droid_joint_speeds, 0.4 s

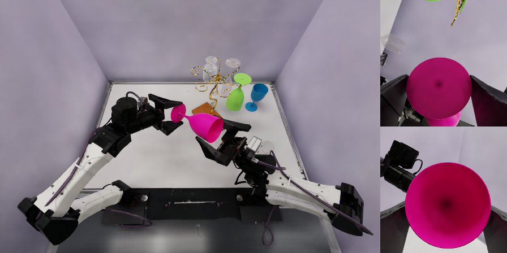R joints 59 48 22 65 1 -11, 156 -52 394, 39 66 64, 78 -61 15, 84. L joints -31 59 60 -19 21 -104, 245 51 357, 58 -76 -29, 43 -1 90, 75. Camera -110 10 853, 51 0 -86, 0 -100 0

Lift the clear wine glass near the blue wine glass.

[0.01, -0.16, -0.17, 0.00, 0.01, -0.01, 0.00, 0.00, 0.00, 0.00, -0.01, 0.00, 0.00, 0.28]
